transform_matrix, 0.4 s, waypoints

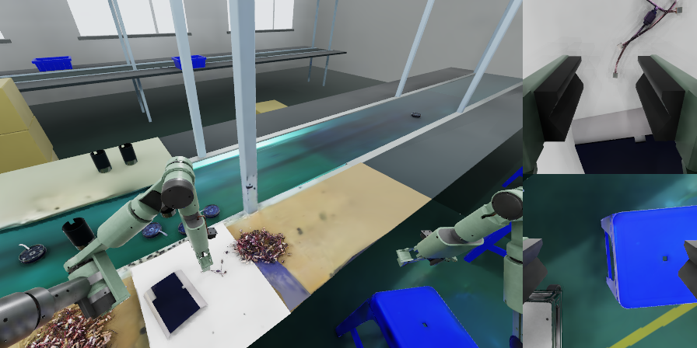R 497 -457 49, 28 -1 -96, 2 -100 1, 75. L 501 173 47, 1 0 -100, -84 -54 -1, 34. Base. Camera 102 1 648, 81 0 -58, 0 -100 0
right matrix: 0.960 0.024 0.279 0.497 0.027 -1.000 -0.008 -0.457 0.278 0.015 -0.960 0.049; gripper: 0.075
left matrix: 0.544 -0.839 0.007 0.501 -0.839 -0.544 -0.002 0.173 0.006 -0.005 -1.000 0.047; gripper: 0.034
base: 0.000 0.000 0.000

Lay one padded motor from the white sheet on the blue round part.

right matrix: 0.960 0.023 0.279 0.497 0.027 -1.000 -0.007 -0.456 0.279 0.014 -0.960 0.049
left matrix: 0.536 -0.844 0.006 0.497 -0.844 -0.536 -0.002 0.172 0.005 -0.004 -1.000 0.045; gripper: 0.030
